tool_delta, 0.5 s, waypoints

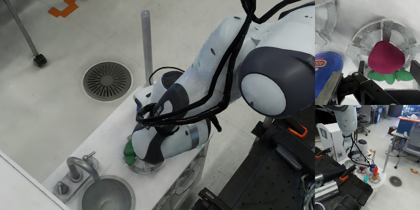R -28 1080 536, -20 98 2, -14 -1 -99, 72. Camera 1146, 0 85 53, 100 0 0

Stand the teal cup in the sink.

R526490450493502463499
